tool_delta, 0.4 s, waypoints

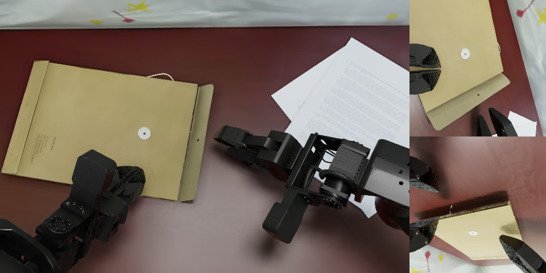R 37 853 263, -67 64 37, -56 -77 31, 44. L -122 845 206, 34 71 62, 88 -1 -48, 0. Camera 890, 0 95 31, 100 0 0

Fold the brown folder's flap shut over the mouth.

R502501501500500500501 L490487520501497501500
